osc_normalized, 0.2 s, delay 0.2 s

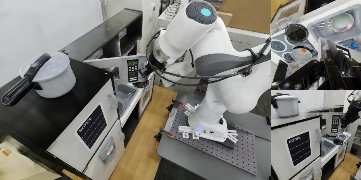R 346 107 282, 43 -19 -88, 42 91 1, 18. Camera 181 531 691, 30 -59 -75, -89 -46 0

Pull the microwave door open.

[-0.014, 0.061, 0.001, 0.003, 0.006, -0.028, 0.99]
